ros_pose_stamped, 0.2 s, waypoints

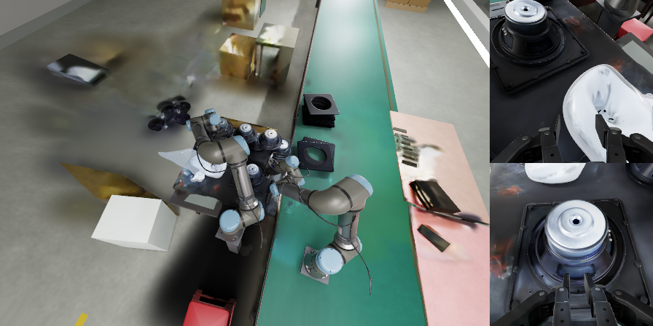R 437 210 87, -1 56 -83, 100 -3 -3, 23. L 488 575 125, -43 -40 -81, -82 55 16, 52. Camera -263 91 1304, 51 19 -84, 37 -93 1
right_pose: {position: {x: 0.4365, y: 0.2099, z: 0.0869}, orientation: {x: -0.689, y: -0.663, z: -0.200, w: 0.214}}
right_gripper: {position: 0.0235}
left_pose: {position: {x: 0.4879, y: 0.5746, z: 0.1247}, orientation: {x: 0.469, y: -0.827, z: 0.072, w: 0.302}}
left_gripper: {position: 0.0516}

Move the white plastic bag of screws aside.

right_pose: {position: {x: 0.4367, y: 0.2108, z: 0.0876}, orientation: {x: -0.692, y: -0.660, z: -0.203, w: 0.210}}
right_gripper: {position: 0.0240}
left_pose: {position: {x: 0.4824, y: 0.5696, z: 0.1068}, orientation: {x: 0.463, y: -0.830, z: 0.071, w: 0.303}}
left_gripper: {position: 0.0520}
